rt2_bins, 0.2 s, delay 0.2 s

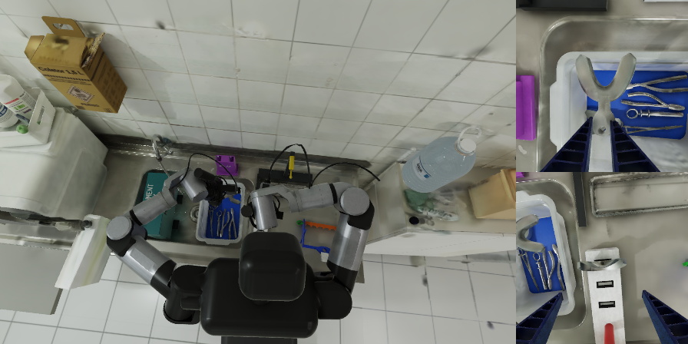R 289 -10 275, 25 -1 -97, -14 -99 -3, 92. L 384 166 187, 13 -34 -93, -99 0 -14, 21. Camera 53 12 1326, 37 0 -93, 2 -100 1

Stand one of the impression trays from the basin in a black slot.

0 128 128 128 128 128 128 29 119 112 158 84 150 137 255
